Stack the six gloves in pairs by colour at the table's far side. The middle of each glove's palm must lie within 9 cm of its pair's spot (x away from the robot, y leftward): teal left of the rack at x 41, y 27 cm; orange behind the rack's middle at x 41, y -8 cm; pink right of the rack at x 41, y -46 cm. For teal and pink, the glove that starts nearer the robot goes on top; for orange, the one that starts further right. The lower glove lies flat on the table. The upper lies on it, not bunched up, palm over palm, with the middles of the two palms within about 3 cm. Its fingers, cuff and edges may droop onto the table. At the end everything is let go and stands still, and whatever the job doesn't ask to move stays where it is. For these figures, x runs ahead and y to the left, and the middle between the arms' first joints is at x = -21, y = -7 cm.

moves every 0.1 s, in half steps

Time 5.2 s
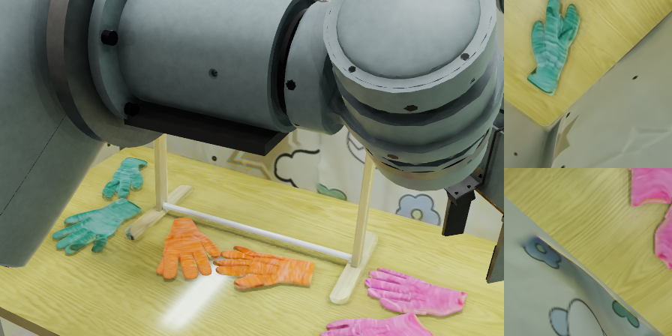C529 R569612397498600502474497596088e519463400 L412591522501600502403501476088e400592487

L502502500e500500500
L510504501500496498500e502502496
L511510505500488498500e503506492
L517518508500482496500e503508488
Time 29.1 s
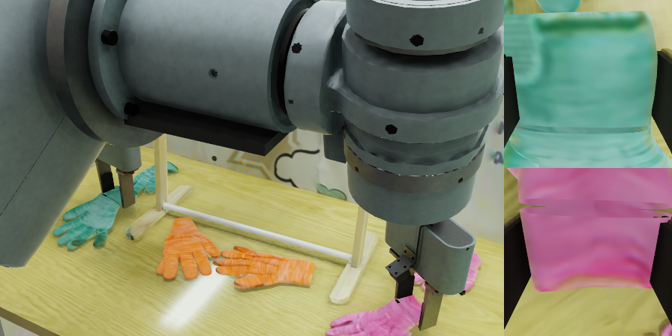C529 R563660423502600501461500592054e541497421 L429661511502600503576500435059e371621455

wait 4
R509500507500498500500 L497500508
R518500514500496500500 L496500516
R522500517500496500500 L496500520500498500500
R522500519500494500500 L495498522
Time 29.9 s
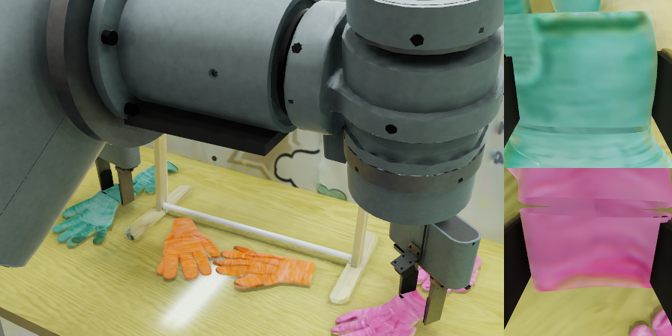C529 R566660426502600501459500591054e541497421 L428661514502600503576500435059e371621456

R522502519500494498500 L495498522500496500500
R522502519500494498500 L497500522
R520500519500494500500e514504498 L500500520
R520500521500494500500e518502498 L499500522500498500500
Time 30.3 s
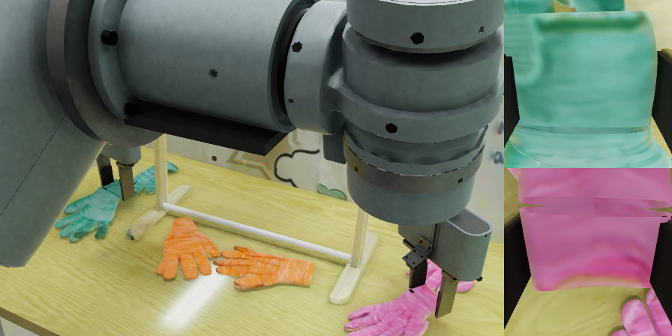C529 R571660430503600501455500589054e541499422 L427661519502600503577500437059e372620459

R520500521500494500500 L499500522502496500500
R518500520500492500500 L500498520
R518500520500492500500 L502500520500498500500
R519500523500492500500 L503500523500496500500
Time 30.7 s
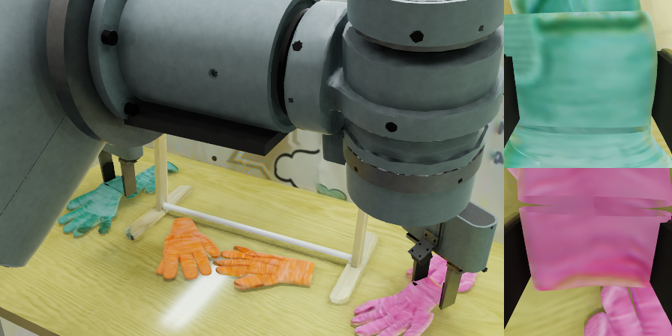C529 R574660435502600501450500586054e543500422 L427661523502600503579501438059e372618462

R517500522500492500500 L504498521
R518502520500492500500 L504498519500498500500
R517502522500492500500 L506500521500496500500
R515500522500490500500 L508500521
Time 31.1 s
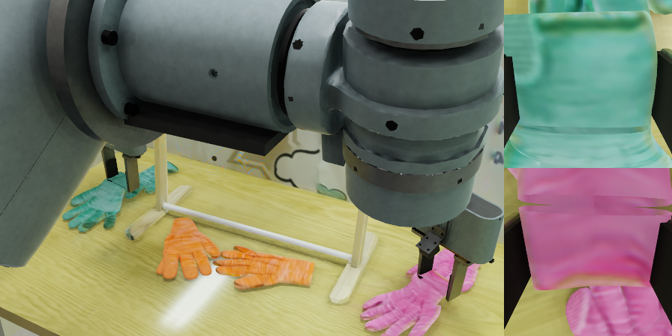C529 R577660439502600501445500584054e543502422 L428661527502600503580501440059e374617465

R515500522500490498500 L508500519500498500500
R515500524500492498500 L508500519500496500500
R515500524500492500500 L508498519
R515500522500492500500 L508498519
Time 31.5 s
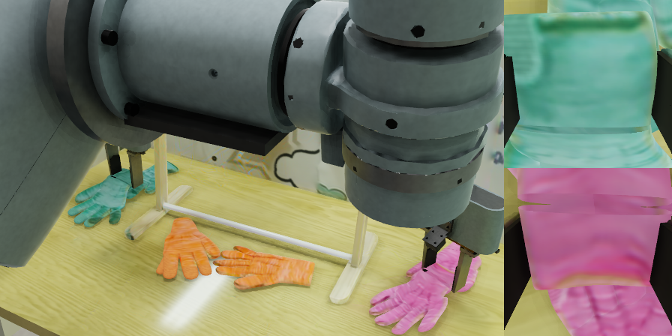C529 R581660445502600501439500579054e544504423 L430661532501600503581501441059e376615468

R513502522500492500500 L510500519
R513502524500490500500 L510500517500498500500
R513500524500490500500 L510498517
R515500524500492500500 L510498519
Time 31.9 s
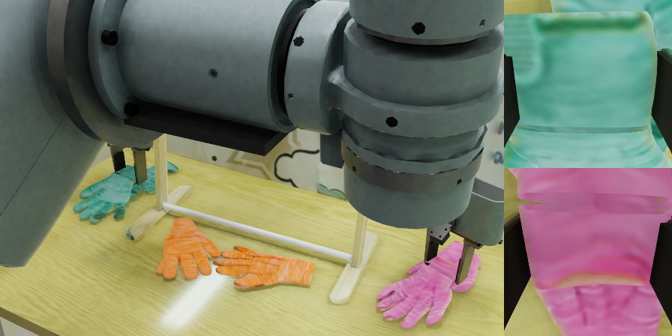C529 R583660449502600501434500575054e545506423 L431661536501600504582501442059e377613471

R515500524500492500500 L512500520
R513500524500492500500e491518505 L512500518
R513500524502492500500e489520507 L512498518
R515502522500492498500 L510498517
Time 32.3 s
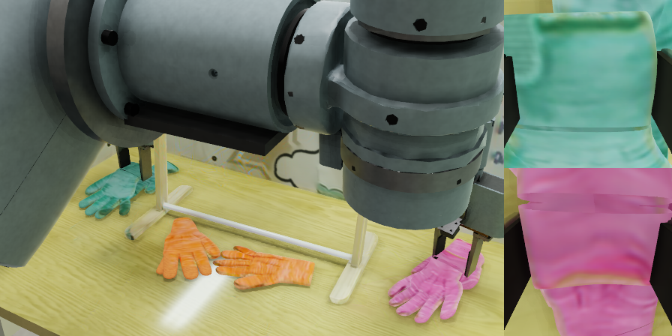C529 R588660454502600502430500571054e544510424 L433661540501600504582501443059e379611474

R515502524500492500500 L510498517
R513500526500494500500 L512500518
R513500524500494500500 L512500518
R513500524500492500500 L512498518
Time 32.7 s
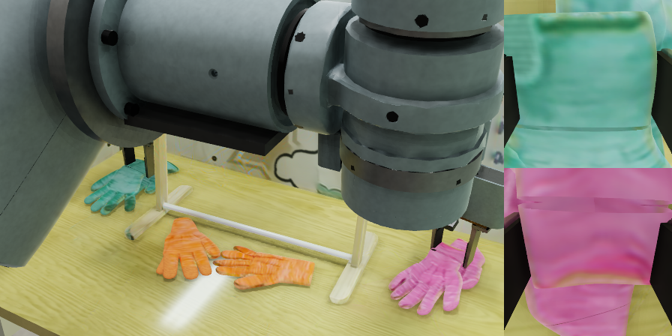C529 R589660460502600502426500567054e545513425 L436661544501600504582501443059e381608477

R515502524500494500500 L512500518
R515502524500496500500 L512502516
R513502522500496500500 L512504516
R513502522500496500500e496524503 L512504518
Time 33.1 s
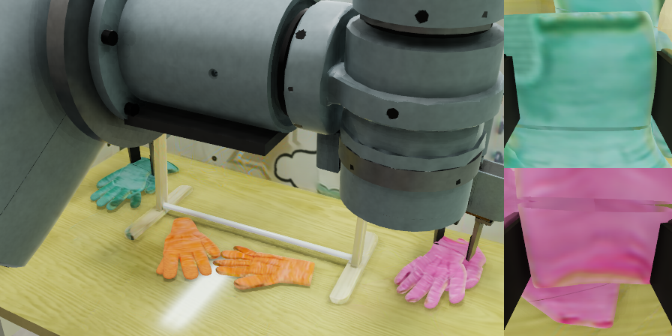C529 R593660465501600502423500564054e547517425 L438662548501600504582501443059e384606480

R515504522e496528503 L510504515
R515508524500496498500 L510504515
R514510520 L510506517
R514512520 L510506517
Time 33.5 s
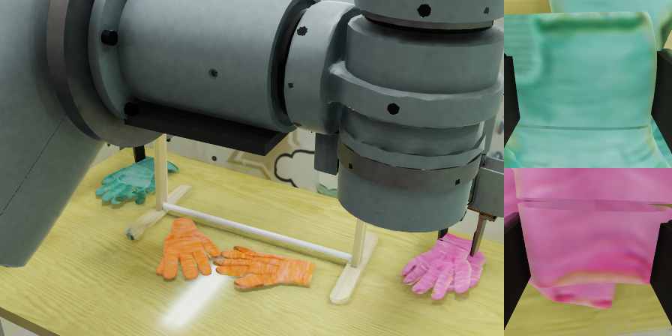C529 R595661470502600502422500562054e547523425 L440663551501600503582501443059e386603482

R516510520 L508504515
R516510518 L508504515
R514506518 L508502515
R512504516 L506500515
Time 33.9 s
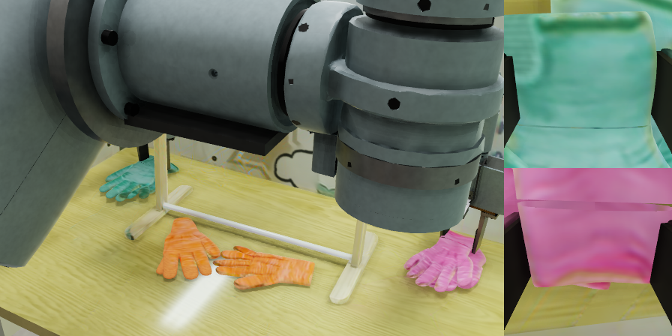C529 R598663474502600502422500562054e549528425 L442664554501600503582501443059e387601484

R509502509502500500514 L505498509500498500514
R504502502502500500513 L502498502500498500513
Re492508501
Re492508503
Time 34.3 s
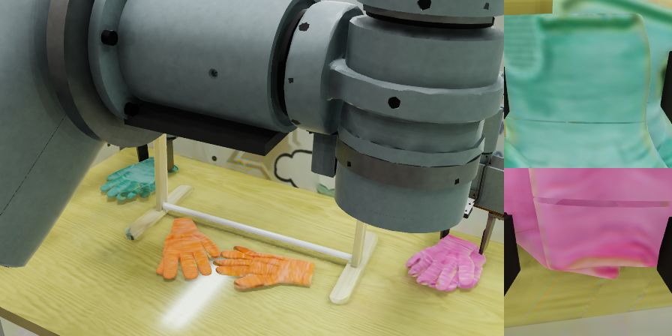C529 R601663474502600502422500563067e550530425 L442664555502600503582501443072e388600485

hold
hold
R497488496 L498492498
R493478493 L497484494
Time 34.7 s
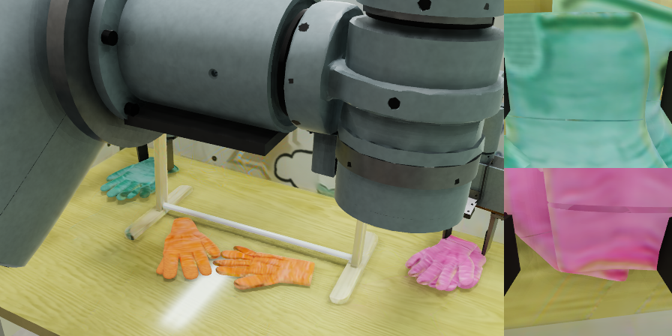C529 R600662473502600501422501563067e549528425 L442663555502600503582501443072e388600485

R496482498 L498488498
R495484493 L498488500e491498507
R491480489 L498482498e489498507
R493484493 L498486500
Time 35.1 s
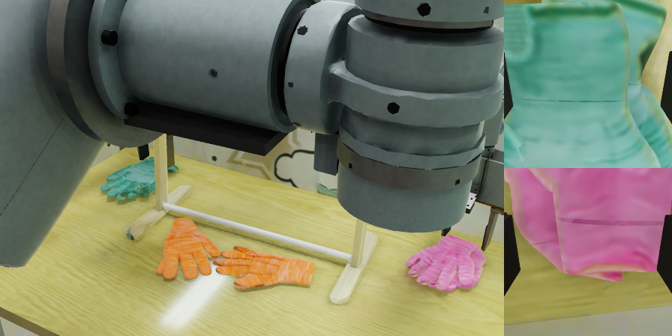C529 R599658471502600501422501563067e547523425 L443660553502600503582500443072e387600485

R493484493500500500506 L500486500504500498500
R491482489500500500506 L502480500506500497500
R493486491 L500486500
R493484491 L500488502502500498507
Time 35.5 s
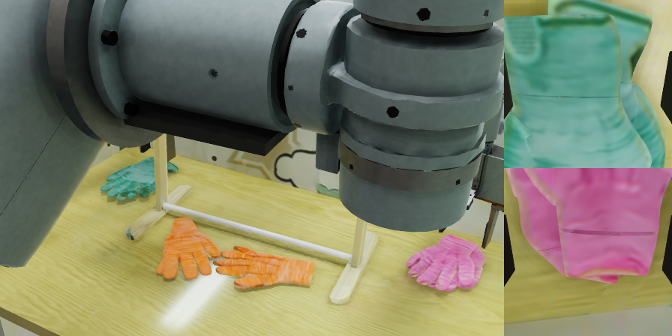C529 R597655469502600501422501563073e546519425 L444656554505600506582500443074e386600485

R490480487 L502482504504500497507
R493486491 L502486502
R493486491500500500508 L500486500504500498500
R492482487500500500508 L502480502504500497500
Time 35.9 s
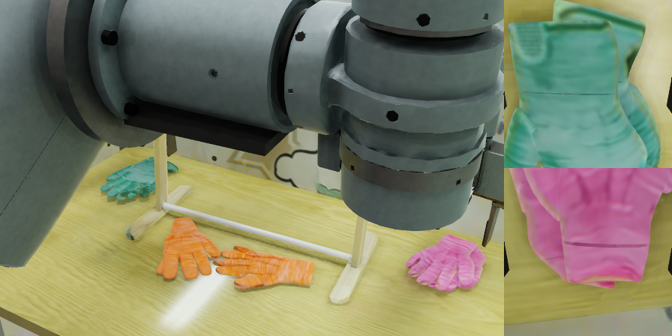C529 R595652466502600501422501563079e544514425 L444652555507599510582500443078e385601485

R495486491 L502486502
R493484491 L500486502504500497507
R490480487 L502482504506500497507
R493486491 L502488502
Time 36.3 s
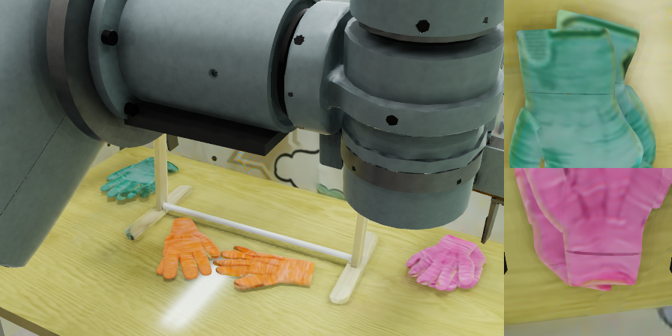C529 R593648464502600501422501563080e541509424 L445649555509599513582500442085e384602484

R495486491500502500508 L502486502502500498500
R492482487500502500508 L502480502504500497500
R493484491e501476494 L500486502
R498494498e506488497 L500496500
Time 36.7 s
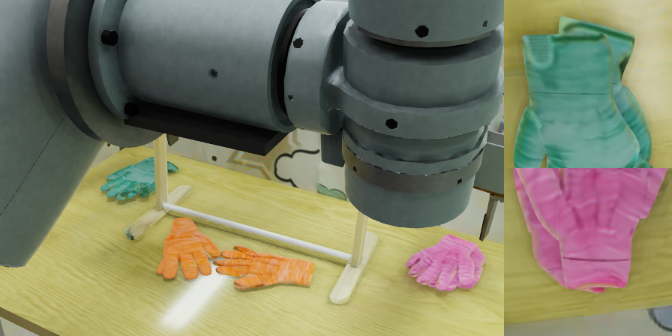C529 R589646463501600501422500563088e540505424 L445646555510598515582500442085e384602484

hold
R504500500
hold
hold
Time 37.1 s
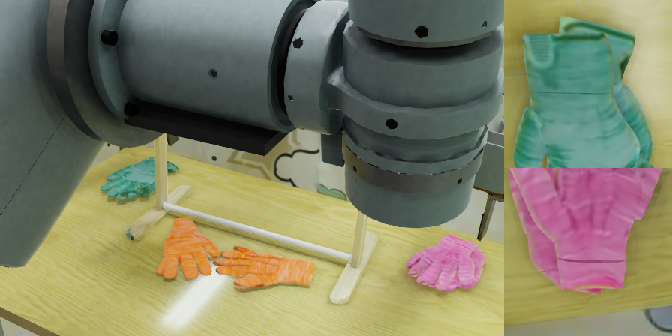C529 R589646463501600502422500563088e540505424 L445646555510598515582500442085e384602484

hold
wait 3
L497500496e498504496
L488500482502496500500e496514483
L478498465504490502500e492528469
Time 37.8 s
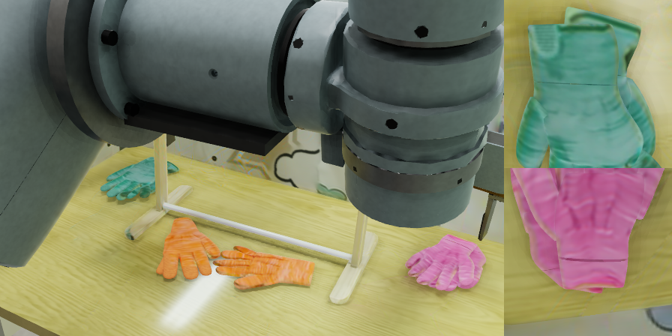C529 R590645463501600502422500563088e540505424 L442645553509598516583502445085e383605481

L466498448505484505500e488538452
L453496436505480505500e485544440
L441494422506476503500e481550427
L430490413506470501500e476552416
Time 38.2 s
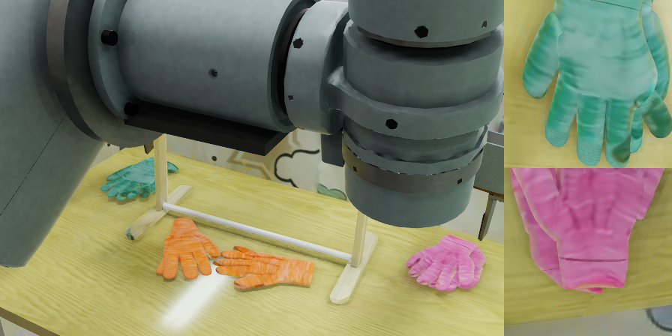C529 R590645463501600502422500563088e540505424 L430643539503598522592507461085e379614468

L421488406506466499500e475548410
L411484401504464497500e473544408
L407482402502462496500e473536410
L407484406500462496500e474528414
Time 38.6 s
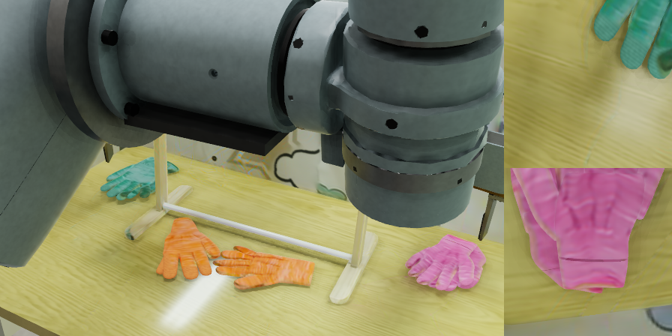C529 R590645463501600502422500563088e540505424 L411639519497597525599506489085e373622450

L414484411500464496500e477522423
L429486425500470496500e480516435
L444492443500478496500e484510450
L468496466500486498500e489506471
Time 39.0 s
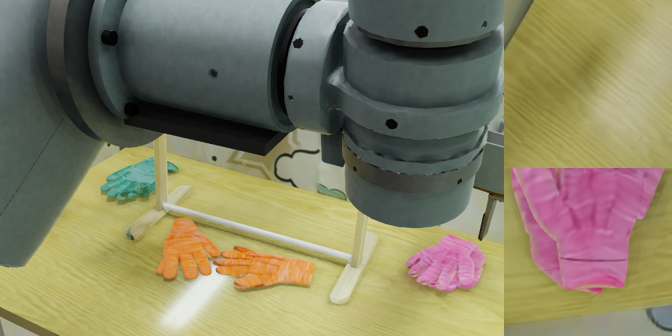C529 R590645463501600502422500563088e540505424 L396637504495597524599503510085e370626437

L488498486e497502492
hold
hold
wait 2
L504504500e500500496
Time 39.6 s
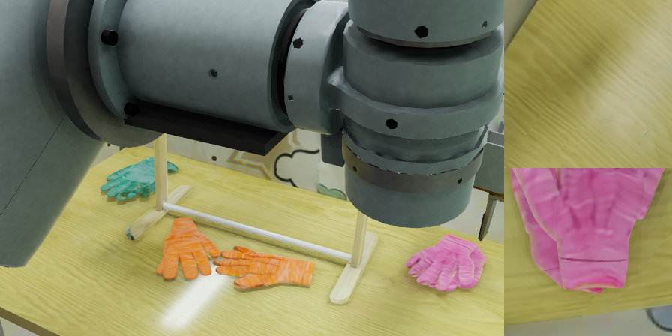C529 R590645463501600502422500563088e540505424 L395637503494597524599503511085e369626435

L509516505503494504500e502502486
L517530506511488511500e500502470
L530542506516488514500e499502456
L540548505522490517500e499502445
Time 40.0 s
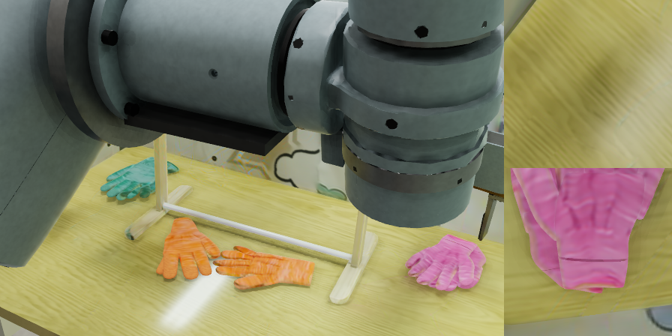C529 R590645463501600502422500563088e540505424 L400643506484593534597509521085e369626429

L550550500528492519500e500500437
L567546492534498516500e500498430
L585538484541508513500e499494425
L605530468541516509500e499492423
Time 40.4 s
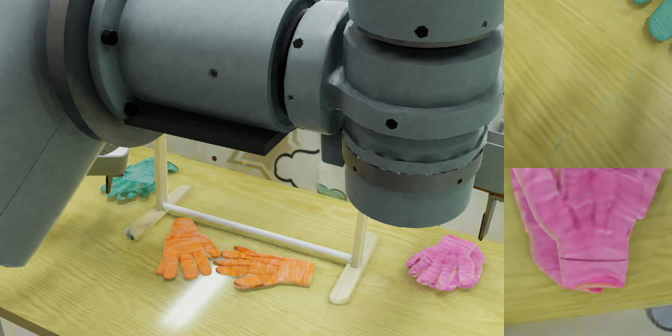C529 R590645463501600502422500563088e540505424 L417651505476577559596512523085e369625415

L623520452540522503500e503488428
L637510436538528499500e502486430
L639502420533532496500e502484434
L636498412527534491500e501484442
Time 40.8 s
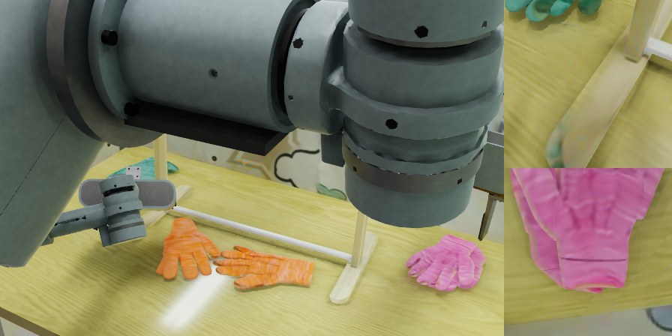C529 R590645463501600502422500563088e540505424 L446652492494557582600505504085e370622401

L619496412521532490500e500484452
L587494428513524494500e500488464
L552498454507514495500e500492480
L519500480502506498500e499498492
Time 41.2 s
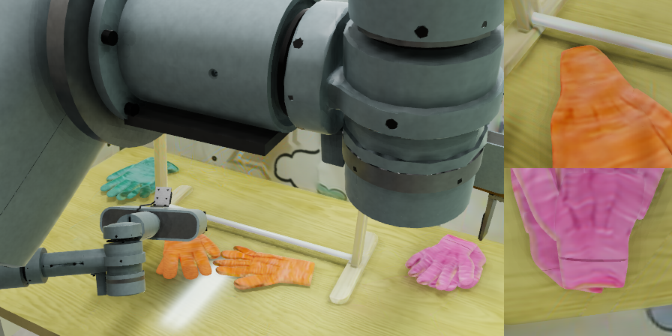C529 R590645463501600502422500563088e540505424 L463651479510550586599500489085e371620394

L502502496
hold
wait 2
L502506504498486500500
L503512510496472500500
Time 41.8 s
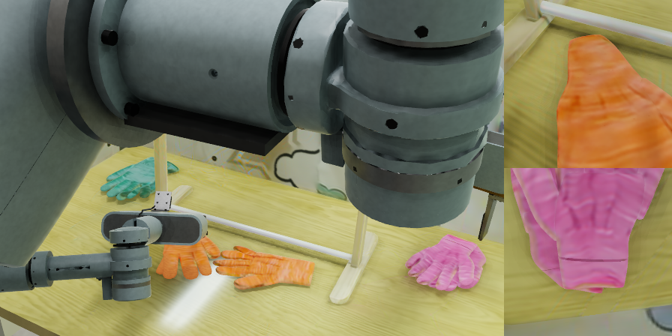C529 R590645463501600502422500563088e540505424 L463653478503551586600500496085e374620395

L509512511494468497500e575498547
L509510511494468497500e569506593
L512506516498470500500
L512506518498470500500
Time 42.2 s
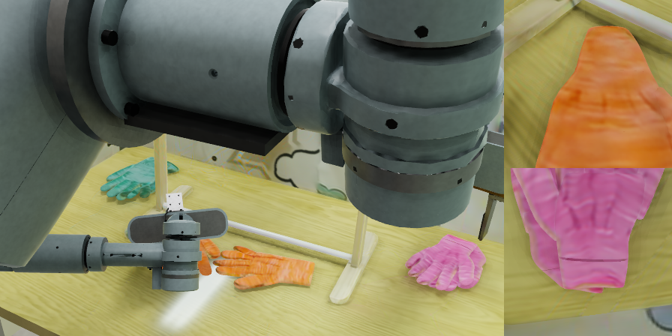C529 R590645463501600502422500563088e540505424 L463657480482555582598500522085e390619410

L510508517496470500500
L510506517498470500500
L508508519500478500500
L508506521500488500500
